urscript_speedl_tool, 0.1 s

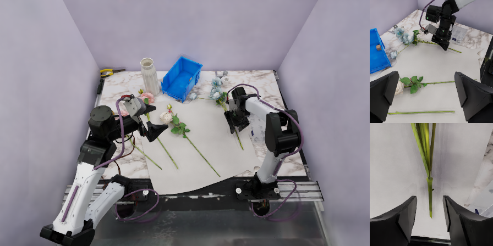R 281 934 483, -4 99 10, 95 1 31, 40. L -88 607 365, 84 9 53, 54 -1 -84, 85. Camera 970, 1 87 49, 100 -1 0

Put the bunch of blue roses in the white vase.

speedl(in_tool([-0.006, 0.001, -0.004, -0.01, 0.02, 0.02]), a=5) # right
rq_move(151) # right
speedl(in_tool([0.000, 0.000, 0.000, 0.00, 0.00, 0.00]), a=5) # left
rq_move(0) # left
